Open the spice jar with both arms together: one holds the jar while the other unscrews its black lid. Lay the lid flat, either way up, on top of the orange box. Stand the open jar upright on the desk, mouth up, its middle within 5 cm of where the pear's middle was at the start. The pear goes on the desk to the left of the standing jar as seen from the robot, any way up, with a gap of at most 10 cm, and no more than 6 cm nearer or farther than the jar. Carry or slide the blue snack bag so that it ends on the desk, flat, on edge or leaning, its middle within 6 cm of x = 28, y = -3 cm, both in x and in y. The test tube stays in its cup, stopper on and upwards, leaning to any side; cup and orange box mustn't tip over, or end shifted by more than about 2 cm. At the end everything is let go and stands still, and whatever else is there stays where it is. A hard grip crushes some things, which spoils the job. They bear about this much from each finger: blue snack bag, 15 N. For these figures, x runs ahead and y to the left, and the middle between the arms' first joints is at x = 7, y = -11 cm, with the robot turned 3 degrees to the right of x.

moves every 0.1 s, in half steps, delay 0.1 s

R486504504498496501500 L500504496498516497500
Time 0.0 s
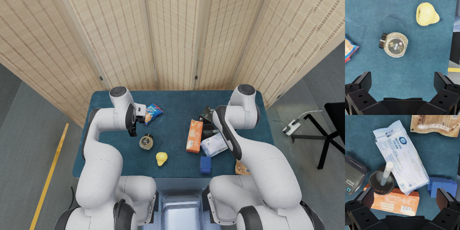C561 R570734363501600500500500400085e568648245 L442735360503600497502497400085e443648244

R472508508498492504500 L502506492497532495500
R444518512496484505500 L502510487493544492500
R421526520493478509500 L502512485492548491500
R428526520493480509500 L501514483491538493500
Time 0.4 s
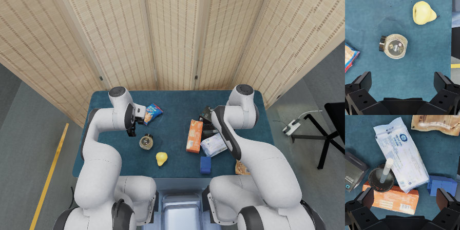C561 R567735363500600499503499400085e569647246 L442735360505600497489498401085e442648244

R421530524492478510500 L501514483491536496500
R419532528492476510500 L499514482491536496500
R408534529490474511500 L499514482489538497500
R427528525491480508500 L497514483490530499500
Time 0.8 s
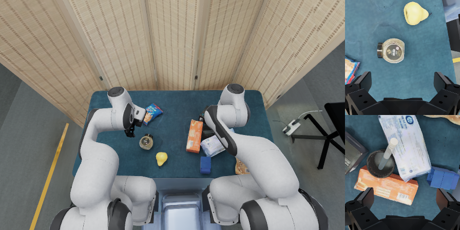C561 R556738365496600497514497401085e571645251 L442736359507600495472497404085e440648245

R425528526491478508500 L497512483490530499500
R419530528492476510500 L497512483491532496500
R408534529491474512500 L497512483491536496500
R424530525492480510500 L498510485491528496500
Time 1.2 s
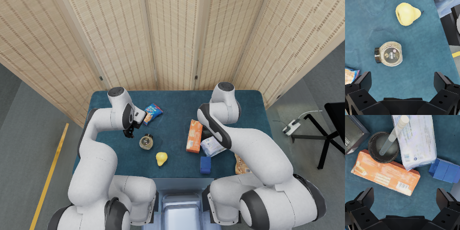C561 R545742368493600493524495403085e571643259 L443737358508599492459496409085e438647246

R420532527492478510500 L498512485490530499500
R416532527492476510500 L498512485490532499500
R405534529490474511500 L497512483489536497500
R422530526492478510500 L496510486489528497500
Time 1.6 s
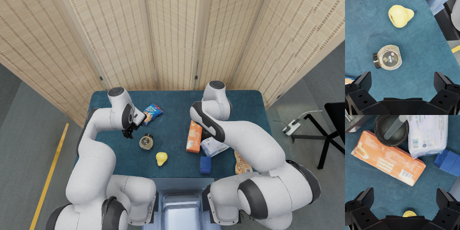C561 R534745370490599490534493406085e570641268 L443738357508599490447495415085e437647246

R419532528492478510500 L495510487489530497500
R414534528492476510500 L495508487491532496500
R405536529490474511500 L496508486491536496500
R421532524492478510500 L496506489492530498500
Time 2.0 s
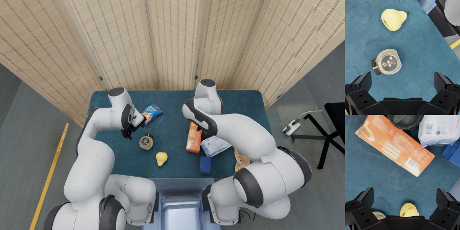C561 R524748373488598485545492411085e567640277 L443739355509599487436495423085e435647247

R418534526492478510500 L496506489490530499500
R414536528490478511500 L495506487490532499500
R404536530490474511500 L496508486489536497500
R419532525492480510500 L496506489490528499500
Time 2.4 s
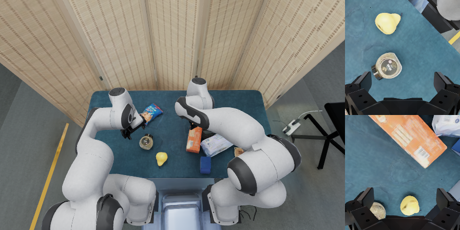C561 R513752376486597481554491417085e564640287 L443740354509598484426496432085e434647248

R416534527492478510500 L494506490490530499500
R413536526490476511500 L493506488490532499500
R403538528491474512500 L495506487489536497500
R420532522492480510500 L494504490489530497500
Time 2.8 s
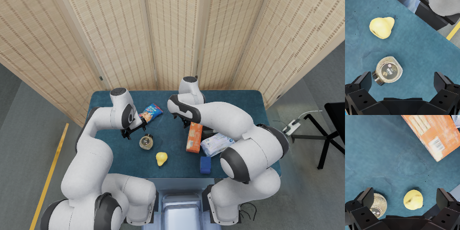C561 R502755379485596477563492423085e559642296 L443741353508598482418496443085e432646249

R417534524490478511500 L494504490489530497500
R414534524490476511500 L494506490490532499500
R403536525488474512500 L493506488489536497500
R421532520489478509500 L494506490490530499500
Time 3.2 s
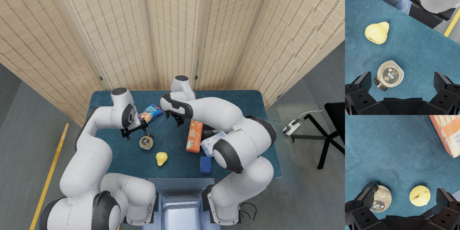C561 R491759382484595474571493430085e554645305 L443742352507597479411497455085e431646250

R417532517486478508500 L494506490490530499500
R414534519485476509500 L493504488490532499500
R406534522486474511500 L493506488489536497500
R420530518487478510500 L494504490490528499500
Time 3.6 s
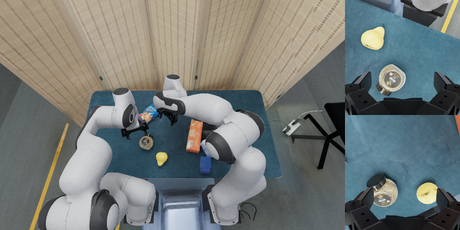C561 R480763384484594469579494439085e549650314 L443743351506597476405498468085e430646251

R419534516487478510500 L494504490490530499500
R416538515487476510500 L493504488490532499500
R407542516486472511500 L493506488489536497500
R424536513486478508500 L494504490492528498500
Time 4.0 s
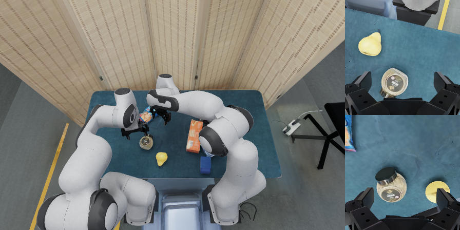C561 R469766387483592465585496447085e544656322 L443743350504597474402499481085e429646252

R428552508488476507500 L494506490490530499500
R435564504488474507500 L493506488489534497500
R434572500489472509500 L492506486489536497500
R449562500490476506500 L491506489490528499500
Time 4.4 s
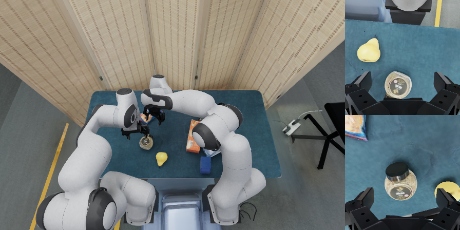C561 R459772387483590459590498456085e539663329 L443744349502596472400501494085e428646253

R462562495491478505500 L491506489490530499500
R476558491493480504500 L493506488490530499500
R484554489493480504500 L493506488490530499500
R488548488494482501500 L493506488490528499500
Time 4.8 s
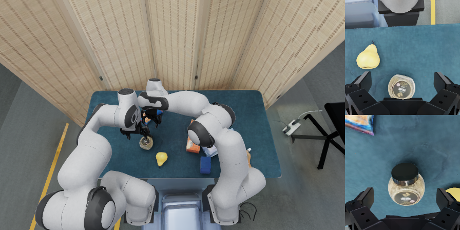C561 R453781386483588455593500464085e535670334 L443745348500596471400502507085e427645254

R490536492496486500500 L494504490493522500500
R491532493497490499500 L493504488492524498500
R493528492497492499500 L493506488492526498500
R493528492497494499500 L492506486490528499500
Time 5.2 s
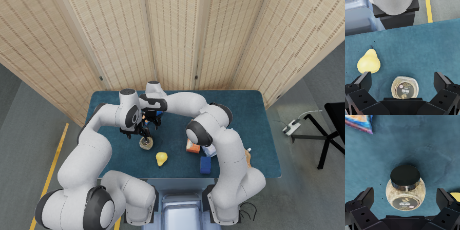C561 R452785384484587453595500468085e534673336 L443745348499595470402504517085e427645255

R493530492500494500500 L492508486491526501500
R494528494 L492508486491524501500
R493524497 L492510484490534499500
R495520499 L493512481489544497500
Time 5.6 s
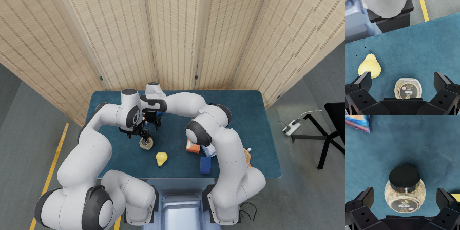C561 R452787383485586452595500469085e533674337 L443746347496595469404506528085e426645255

R496516500 L493512481489536497500
R496516500 L494512483492524498500
R496516500 L493510485493514500500
R496514500 L492508486494508501500
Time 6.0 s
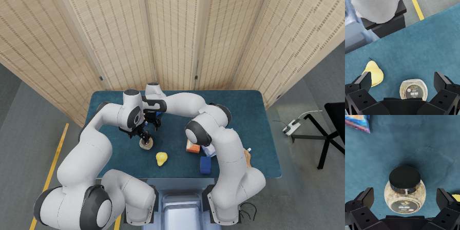C561 R452788383485587452595500470085e533674337 L443746346494594468409508541085e425645256

R497510502 L493508488494506501500
R497504502 L493508488495506503500
R498500504 L494506490495504503500
L496504493
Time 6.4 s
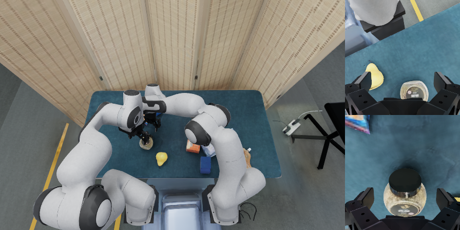C561 R451790383486587452596500471085e533675338 L443747345493594466410509543085e424645256

hold
hold
hold
hold
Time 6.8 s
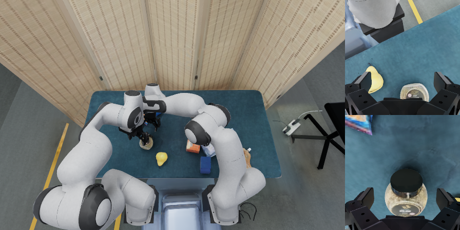C561 R451790384485587453596500471085e532676338 L442747344492593465410508543085e424645257

hold
R500510493
R499520487
R497532479
R496542474
R495546473
R497546472 Le485504502
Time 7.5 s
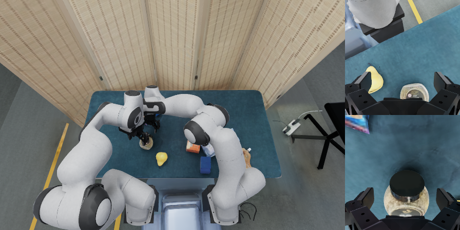C561 R450794381486586452596500471085e531677338 L442747344492593465410508543085e424645257

R499542471 Le482504501
R500540472
R501536474 L503496501
R502534476 L503494501
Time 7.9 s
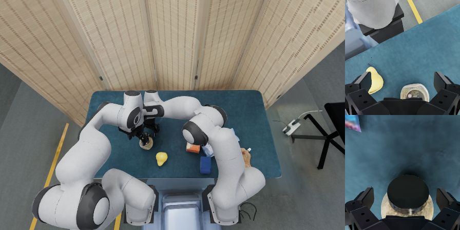C561 R449801378486586452596500472085e530679339 L442748345492593465411509544085e423645257

R503522482 L503496501
R504512488
R505504492
R506500494
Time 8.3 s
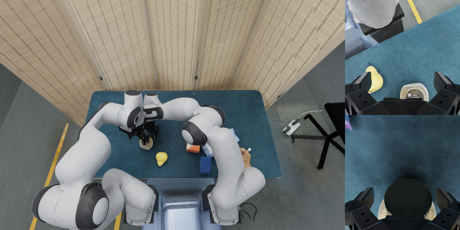C561 R448804376486587452596499472085e529681339 L442747345492593465410508543085e422646258

R506498494500500500460
R506496494500500500460
R504492495500500500460
R502492496500500500466
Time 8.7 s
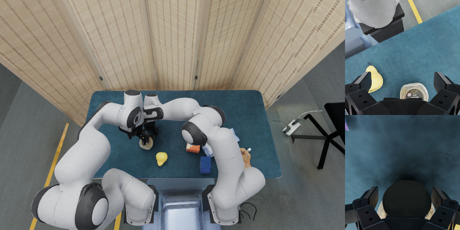C561 R449805376486587452596500472068e529681339 L442747345492593465410508543085e422646257

R502492496500502500475
R503492498498502501482
R502494499498500501482
R500494500498502501482
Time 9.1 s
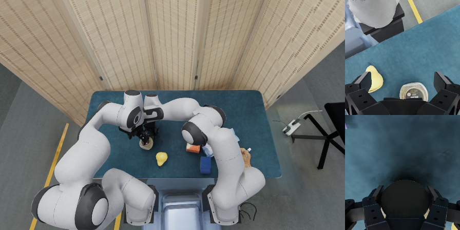C561 R449805375486587452596500472056e529680339 L442747345492593465410508543085e422646257

R500494500
R498494501
R498494501
R498496501
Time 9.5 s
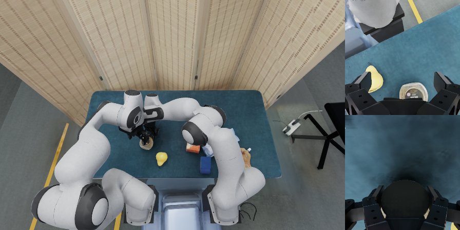C561 R449804375486587452596500471056e529680339 L442747345492593465410508543085e422646257

hold
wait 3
R500488500
R500478500
R501456506
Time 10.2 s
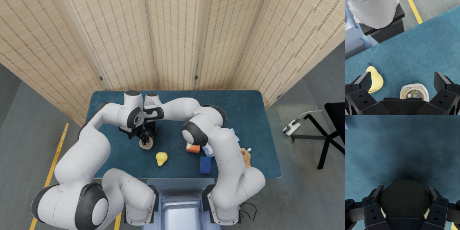C561 R449804376485587452596500471056e530679339 L442747345492593465410508543085e422646257

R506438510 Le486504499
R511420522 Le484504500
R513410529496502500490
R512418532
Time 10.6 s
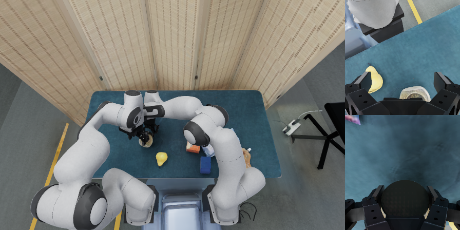C561 R450796378485587453596501471056e532676337 L442747345492593465410508543085e421646258

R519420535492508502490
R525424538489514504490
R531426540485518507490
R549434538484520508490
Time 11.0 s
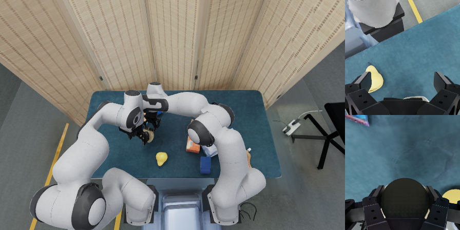C561 R453784382481585451594502467056e536671336 L443747345492593465410508543085e420646257

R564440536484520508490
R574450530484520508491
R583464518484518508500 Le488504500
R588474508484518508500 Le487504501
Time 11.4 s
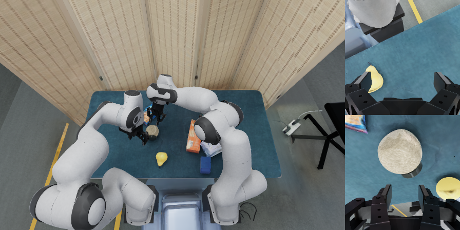C561 R462773389471580448590504456038e543667336 L442747345492593465410508543085e420646258

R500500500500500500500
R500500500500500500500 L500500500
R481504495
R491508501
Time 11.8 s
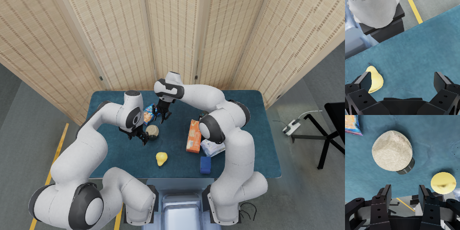C561 R467770390466577446588506453039e548665335 L443747345492593465410508543085e419647258

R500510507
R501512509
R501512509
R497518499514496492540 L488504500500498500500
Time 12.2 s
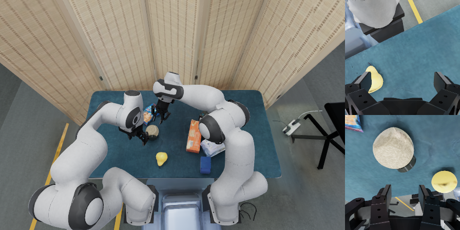C561 R466770389466577446588506453039e547665335 L442747345492593465410508543085e418647258

R494524490526492489540 L479510501500494500500
R493532476538486486540 L459518501500488500500
R493532462546482484535 L444526501500484500500
R497528455551478484527 L427534502500480500500
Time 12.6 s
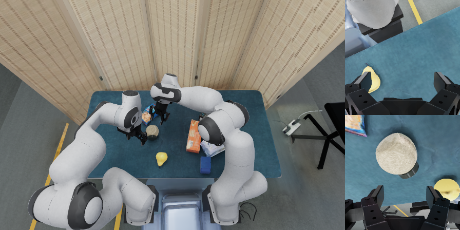C561 R464773389469583453589508456063e546663332 L439748345492593464409508540085e418647258

R501524455554478484518 L414540505502476499500
R508516467541484487510 L437534508503482498500
R511516468540484485500 L433538510502482499500
R511518472543486486500 L430540512503482501500
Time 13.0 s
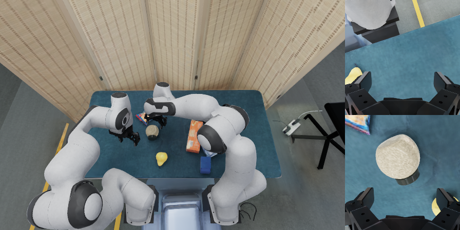C561 R461776383478593470594512468085e543657324 L428752344497593463405509530085e418647256

R512516481534490487500 L443534513503488501500
R506518475537490487500 L440536513503488501500
R502518473541488487500 L436536513502488499500e512488532
R500522469547486486500 L438534514500488500500e511488533
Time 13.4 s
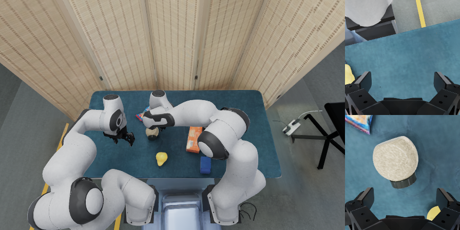C561 R461779379484598486596512476085e542654318 L421756344500593464403508522085e418647257

R496522463550484486500 L443530513500490500500
R494522459552482485500 L458518516
R492522460551482488500 L472510519
R492522463551482488500 L479504520
